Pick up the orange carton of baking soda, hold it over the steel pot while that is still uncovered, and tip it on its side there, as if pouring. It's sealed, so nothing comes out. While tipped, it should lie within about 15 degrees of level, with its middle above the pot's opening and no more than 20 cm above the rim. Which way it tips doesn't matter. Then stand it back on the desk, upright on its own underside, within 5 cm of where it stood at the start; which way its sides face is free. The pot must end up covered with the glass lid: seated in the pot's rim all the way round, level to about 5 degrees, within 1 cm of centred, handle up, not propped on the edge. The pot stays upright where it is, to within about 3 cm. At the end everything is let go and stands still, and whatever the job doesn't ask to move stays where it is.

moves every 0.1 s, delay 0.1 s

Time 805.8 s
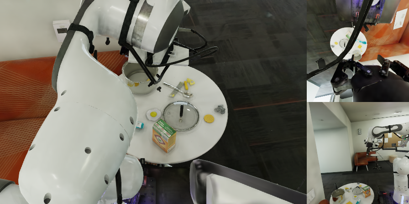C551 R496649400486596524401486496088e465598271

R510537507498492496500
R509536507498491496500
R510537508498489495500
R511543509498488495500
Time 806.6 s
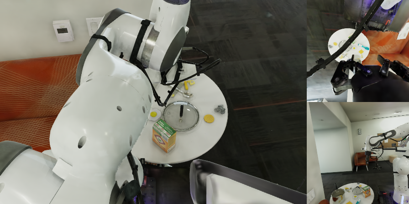C551 R501673403488598516402491480088e469592280

R510535508498490496500
R510537508498490496500
R511539509498489496500
R512544509498488496500
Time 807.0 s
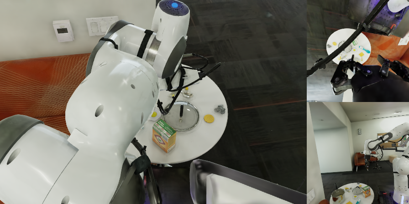C551 R503685405489599513405493471088e471588287

R509536507498490496500
R510538507497490496500
R510540508497489495500
R512545509497487495500
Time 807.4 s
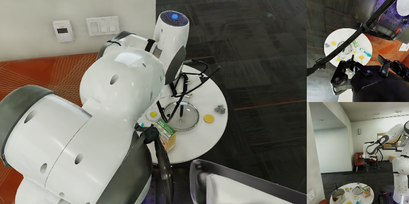C551 R505696406491599509407495463088e474585296

R510537507498490496500
R511539507497490496500
R511541508498489495500
R511545509497488495500
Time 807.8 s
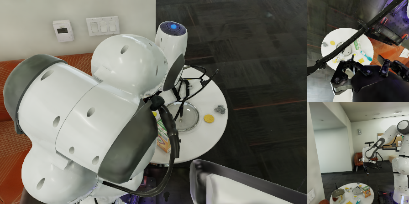C551 R507708408493600506411497454088e476582308

R509537507498490496500
R508539507497490497500
R508541508498490497500
R509542509498490497500
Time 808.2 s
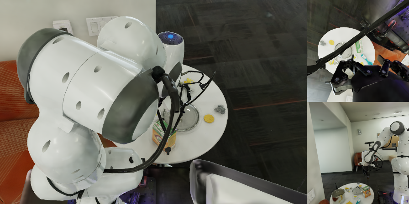C551 R509719409497600503416499445088e476581322

R509537508498492497500
R509533507498494497500
R509527507499496497500
R509523508499497498500
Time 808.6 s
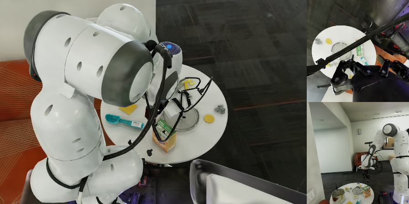C551 R510730409498600500420499440088e474582337

R507519507500498498500
R506515508
R504513508
R503511507501498499500
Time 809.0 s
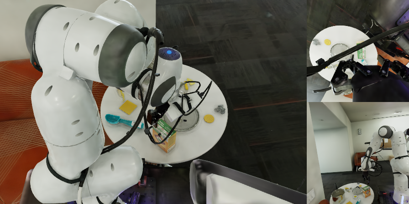C551 R511736409499600499421499439088e471584346

R503510507
R504509506
R505508506
R505505506
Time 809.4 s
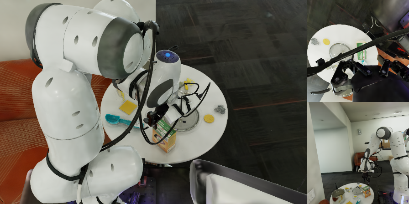C551 R511740410500600499422499438088e470585351

R505502505
R504500505
R503499505
R503498506
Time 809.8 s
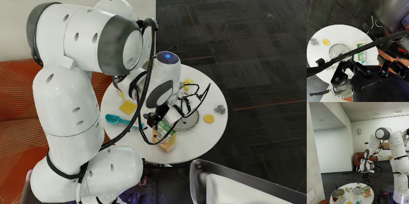C551 R511741410500600499422499437088e469586353

R503498506
R503498505
R502499503
hold
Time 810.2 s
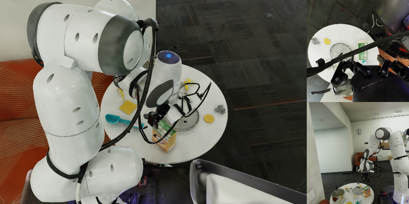C551 R512740411500600500422500437088e469586353

hold
hold
hold
R499515500499497500500
R499529501499495500500
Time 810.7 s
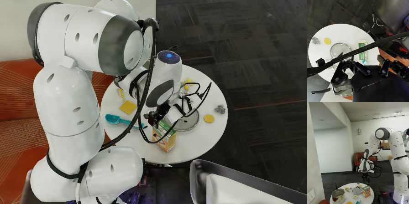C551 R512740411500600500422500437088e469586354

R500529501499496500500
R502534500498496499500
R503533500498497499500
R503531501
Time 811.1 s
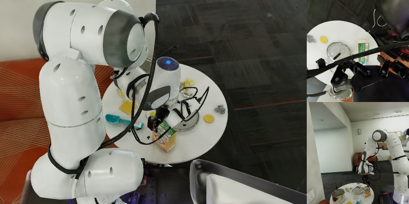C551 R511748411499600500425500434088e470590361

R503528501500498499500
R503519502
R503515502
R502512502
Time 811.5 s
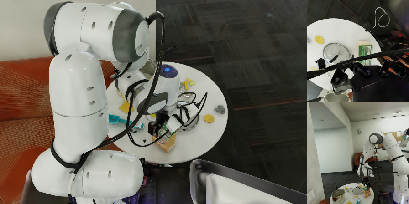C551 R511756411500600500426500433088e472595369

R502511502
R502511502
R502510501
R501510501
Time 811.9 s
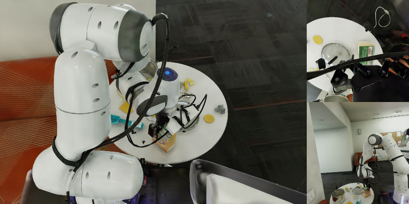C551 R511759411500600500426500433088e474597371

R501510501
R501507501
R501505501
R501502501
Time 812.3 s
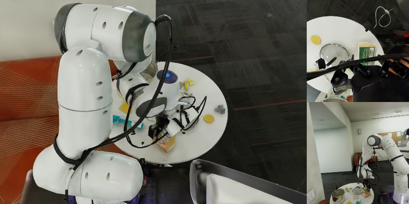C551 R511762411500600500426500433088e475599373

hold
hold
hold
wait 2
R500500500500500500460
